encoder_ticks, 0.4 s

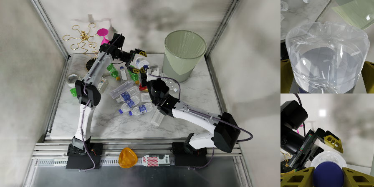R joints 53 76 52 26 36 -1, 341 -46 343, 97 25 2, 25 -97 0, 31. L joints -22 134 140 -62 61 -78, 432 -34 275, -8 -91 -40, 62 -36 70, 82. Camera -166 -6 965, 50 -1 -87, -1 -100 1
2647,2912,2636,2344,2459,2033,31,1800,3571,3637,1347,2736,1155,82

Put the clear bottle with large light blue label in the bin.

2636,2898,2642,2306,2463,2026,23,1834,3570,3677,1209,2744,1253,83
